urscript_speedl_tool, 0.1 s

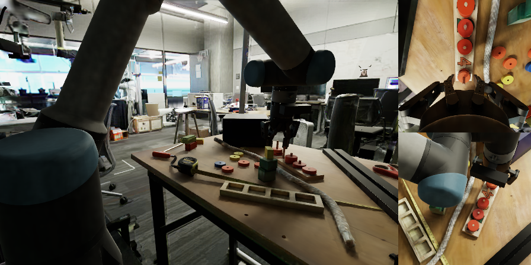R 275 201 696, -2 99 11, -98 0 -20, 52. Camera 250, 0 21 98, 100 2 0

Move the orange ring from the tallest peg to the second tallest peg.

speedl(in_tool([0.000, 0.000, 0.000, 0.00, 0.00, 0.00]), a=5)
rq_move(101)
